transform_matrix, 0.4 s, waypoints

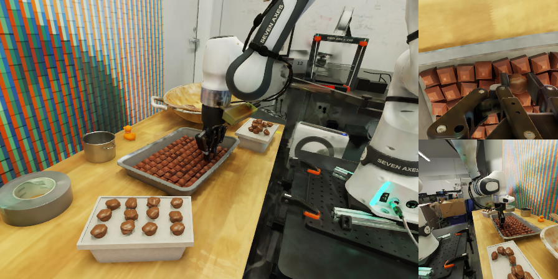R 463 74 46, -1 0 -100, 17 99 0, 24. Camera 213 680 414, 35 -83 -43, -90 -43 9
matrix: -0.985 0.170 -0.008 0.463 0.170 0.985 0.003 0.074 0.009 0.002 -1.000 0.046; gripper: 0.024

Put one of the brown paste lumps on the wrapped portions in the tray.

matrix: -0.985 0.174 -0.004 0.464 0.174 0.985 0.004 0.074 0.004 0.003 -1.000 0.045; gripper: 0.023
